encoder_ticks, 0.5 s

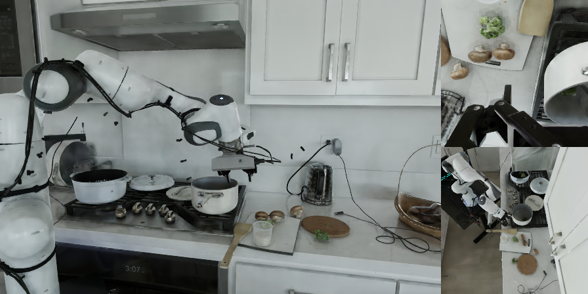R joints 0 0 -6 -118 31 140 -74, 649 -8 211, 44 29 -85, -71 70 -12, 72. Camera 37 -803 498, 55 82 -16, 83 -55 1
2049,2049,1985,701,2399,3638,1203,72

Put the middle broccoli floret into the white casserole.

1951,2321,1959,969,2533,3639,1184,72
